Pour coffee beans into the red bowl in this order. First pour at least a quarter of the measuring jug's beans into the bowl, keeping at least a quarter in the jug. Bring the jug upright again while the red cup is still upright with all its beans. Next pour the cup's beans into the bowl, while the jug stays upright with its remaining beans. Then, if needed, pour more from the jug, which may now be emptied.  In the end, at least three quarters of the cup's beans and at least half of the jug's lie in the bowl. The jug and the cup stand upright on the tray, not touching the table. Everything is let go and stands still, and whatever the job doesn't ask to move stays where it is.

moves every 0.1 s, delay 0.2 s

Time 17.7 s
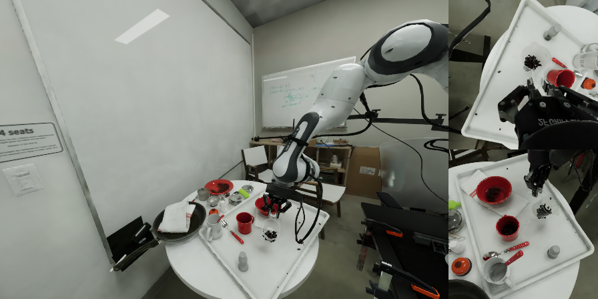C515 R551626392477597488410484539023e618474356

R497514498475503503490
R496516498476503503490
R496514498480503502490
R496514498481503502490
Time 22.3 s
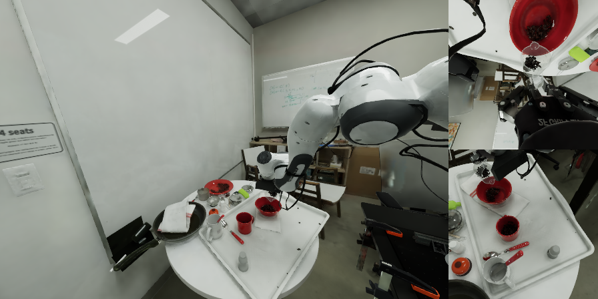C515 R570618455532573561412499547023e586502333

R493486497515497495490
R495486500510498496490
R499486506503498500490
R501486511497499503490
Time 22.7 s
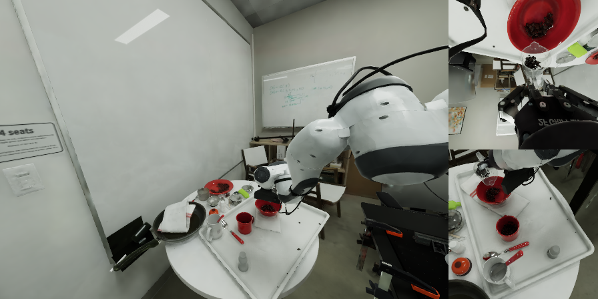C515 R568618451536557574411498545023e580513318

R501487512495499504490
R499489510493498505490
R495490506493497504490
R491491502494497503490
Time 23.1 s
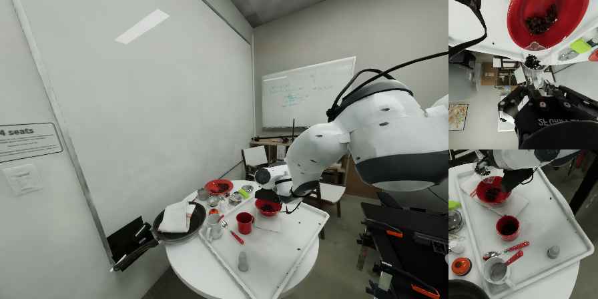C515 R570617453537557574411497546023e580515318

R489493498494497503490
R489494497495497503490
R489494497495497503490
R492494498496497502490
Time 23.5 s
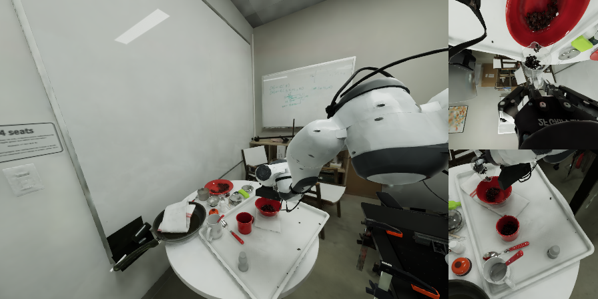C515 R571616455536558573412497546023e580513320

R496495499497498501490
R499497499
R502500498
R503502497
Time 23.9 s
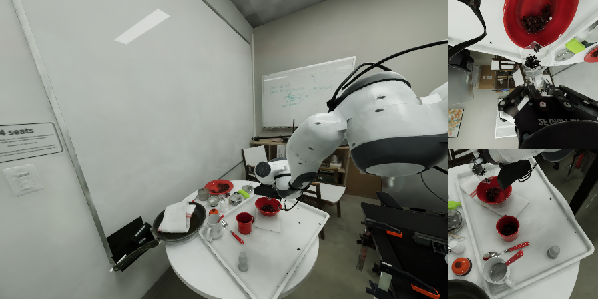C515 R568614455533561572410497544023e581510321

R503503497
R502502498
hold
hold
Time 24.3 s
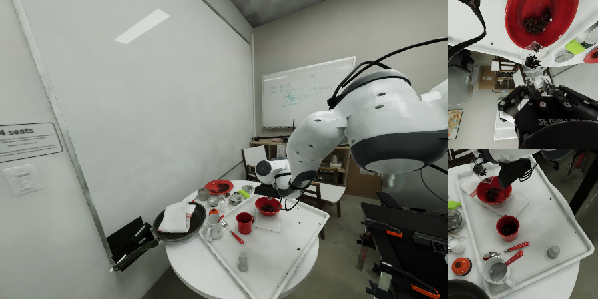C515 R568615454533562571410497544023e581509322

hold
hold
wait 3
R501498502
R501498502
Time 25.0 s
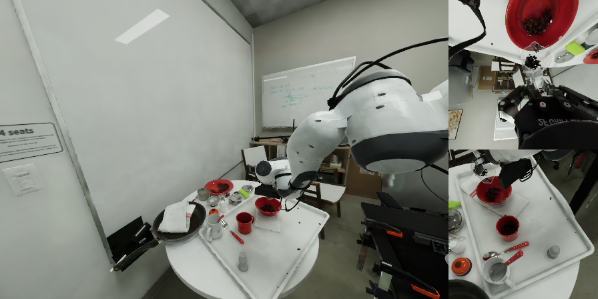C515 R568615454533562571410497544023e581509322

R501499502
hold
hold
hold
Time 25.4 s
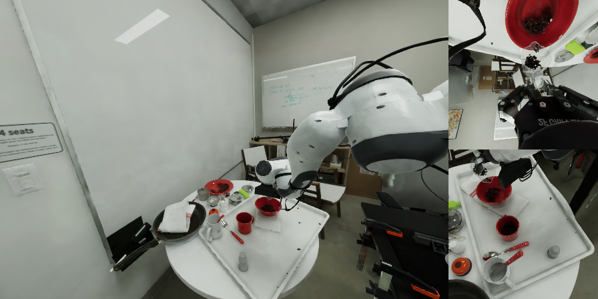C515 R568615454533562571410497544023e581509321

hold
hold
hold
hold
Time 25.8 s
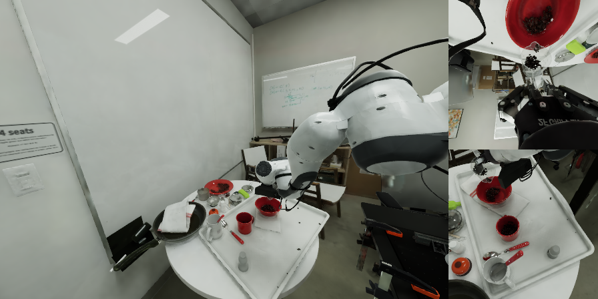C515 R568615454533562572410497544023e581510320

hold
R493504490514500494490
R488508479529500487490
R493504491513500494490
R498499508492498504490
R505494521486499507490
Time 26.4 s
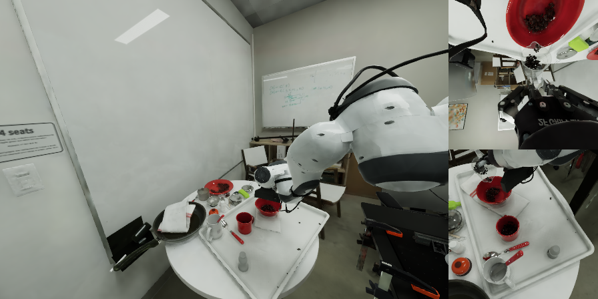C515 R568616451537553576411497545023e580515316

R509487527485501508490
R505489517488501506490
R497497502491500504490
R492504492493498502490
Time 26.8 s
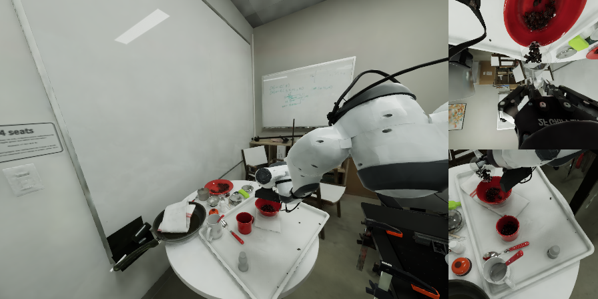C515 R570614455535555575411496545023e579517316

R491507490494498501490
R496505494495498500490
R501500500497499500490
R504497504
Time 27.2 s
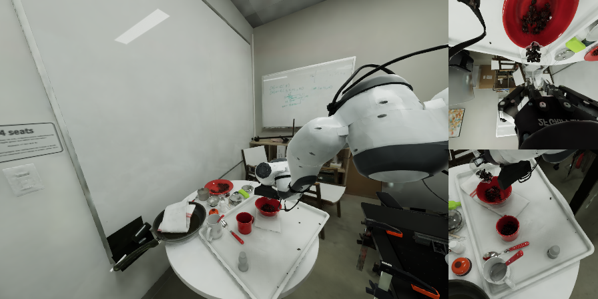C515 R568615454533560573411496544023e580512320

R504497504
R503499501
hold
R499502498
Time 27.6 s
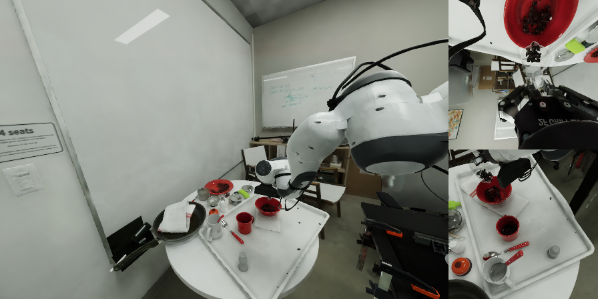C515 R568614455533562571410497544023e581510321

R500502498
hold
hold
hold
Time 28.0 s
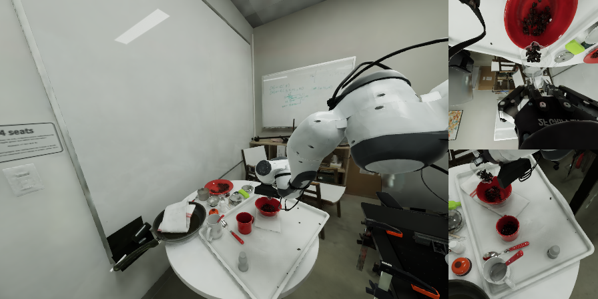C515 R568615454533562571410497544023e581510321

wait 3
R495502490514500493490
R490505480527500487490
R495502492513500494490
R499497509495499504490
R505491521490501507490
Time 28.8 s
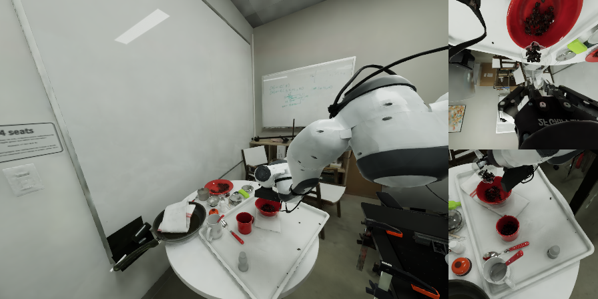C515 R568616451536555575410498544023e580513317

R509486526489502508490
R505489517492503506490
R498497503494501504490
R494504495495500502490
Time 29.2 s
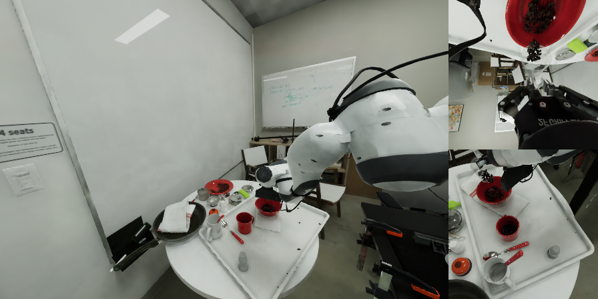C515 R569615455534557575410497543023e580514317

R494506493496500501490
R497504497
hold
R503498504
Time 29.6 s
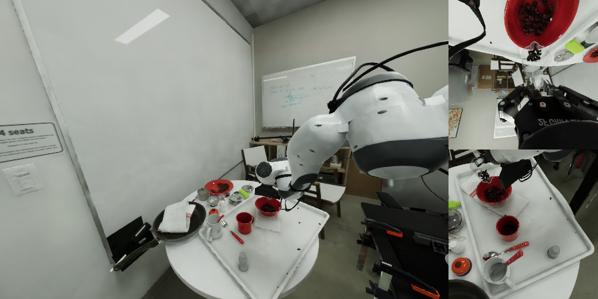C515 R568615454532561572410497543023e581511320

R503498504
R501499502
hold
R498501499
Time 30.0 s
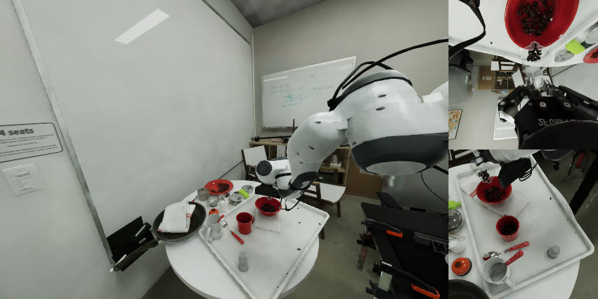C515 R569614455533562571410497544023e581510321

R498501500
hold
hold
hold
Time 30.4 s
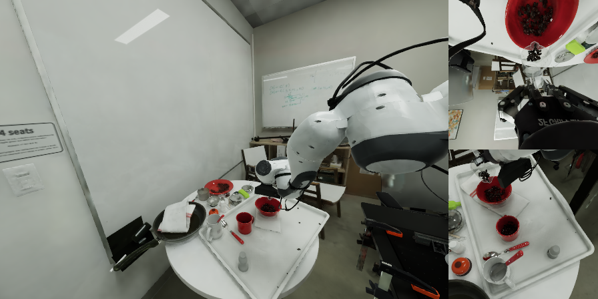C515 R568615454533562571410497544023e581509321

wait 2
R496504491514500494490
R491507481527500487490
R494503492513499495490
R497495509497497505490
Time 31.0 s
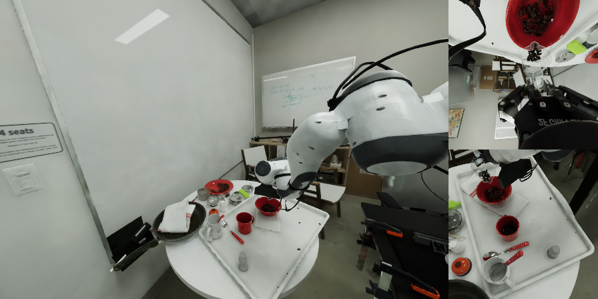C515 R569615453536560572411498546023e581511320

R502488521492498508490
R507482525491500508490
R504486515493500506490
R497494502496499505490
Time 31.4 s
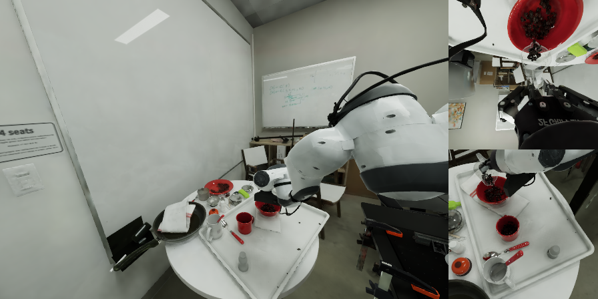C515 R569616454536558573411499545023e579516316

R493500494497498503490
R493503492498498502490
R497502495
R501498499
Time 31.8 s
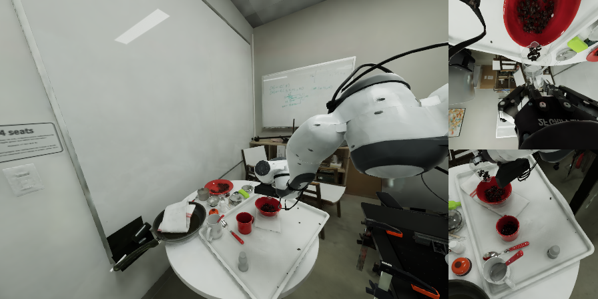C515 R568615455534561571411497546023e581511321

R504496501
R505497502
R504497502
R503498502
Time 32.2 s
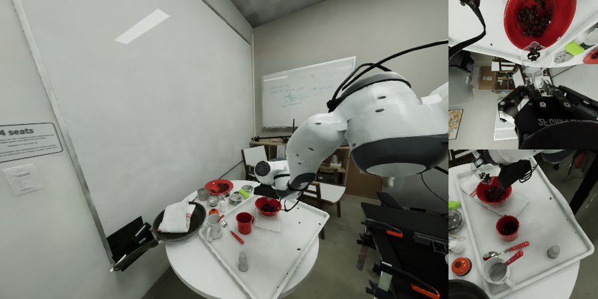C515 R567615454533562571410497544023e581510321

R501498502
hold
hold
hold
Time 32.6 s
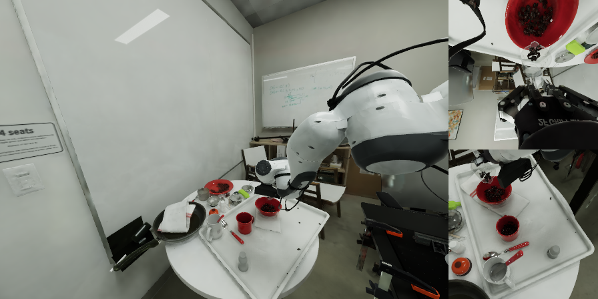C515 R568615454533562571410497544023e581509322

hold
R500501503499500501490
R501502505496500503490
R503503512488500506490
R505504517480500509490
R505502520472499513490
R502495523467499517490
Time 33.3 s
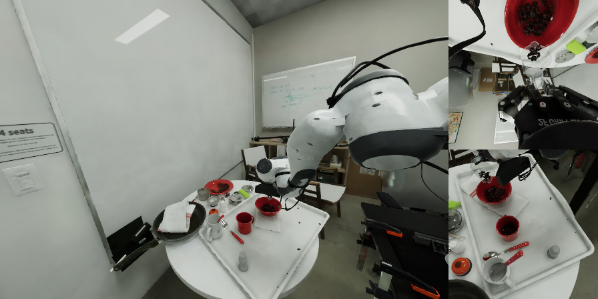C515 R570616456532566568411497545023e583506326

R496489507464499519490
R492486490463499520490
R483492459462499519490
R476502433462499518490
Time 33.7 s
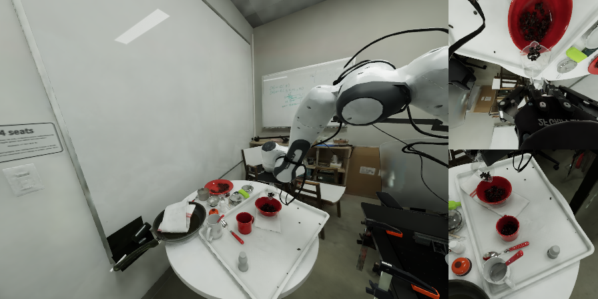C515 R573616462520587545412497547023e598492349

R472515414462498517490
R473525404461498517490
R477533401461499516490
R480538402462499516490
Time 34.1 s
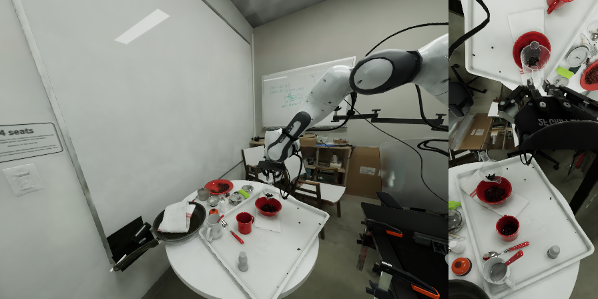C515 R567613449501599512412495548023e616480360

R481542405463500516490
R480546406464500516490
R479551411466500516490
R478554414467501515490
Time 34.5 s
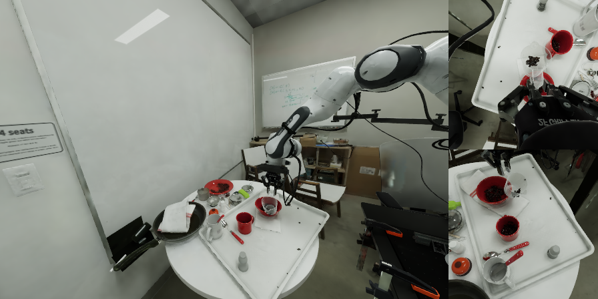C515 R560621421484595475412498548023e624481367

R480556427472501513490
R481556439476502511490
R484552458482502508490
R486547473487502506490
